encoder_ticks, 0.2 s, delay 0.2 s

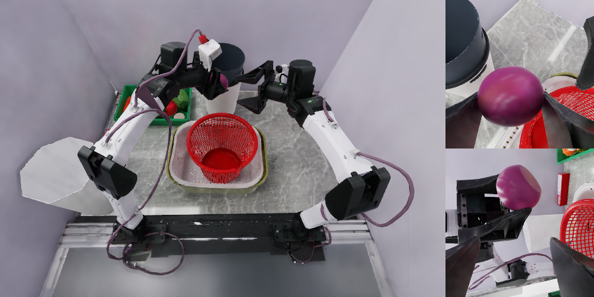R joints 14 88 86 -15 -39 80, 380 -68 391, 55 81 -22, -13 -18 -98, 86. L joints -29 105 115 -31 25 9, 430 6 375, 55 -77 -32, -81 -59 1, 67. Camera -124 7 864, 51 -3 -86, -2 -100 2
2211,3052,3026,1876,1600,2957,86,1722,3242,3355,1700,2331,2147,67

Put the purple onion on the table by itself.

2230,3094,3051,1898,1616,2962,85,1721,3249,3358,1694,2326,2146,27
